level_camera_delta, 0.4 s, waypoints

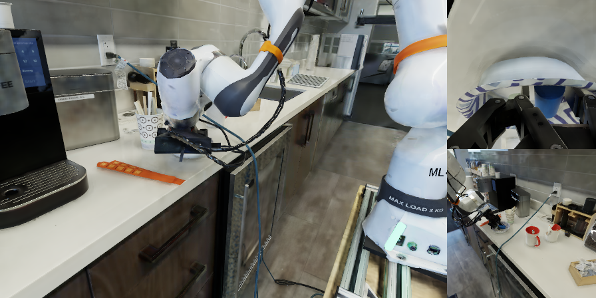R -105 319 733, -6 79 61, -100 -1 -9, 44. Camera 336, 2 40 92, 100 -5 0

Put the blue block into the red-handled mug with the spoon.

R499500499499500499460
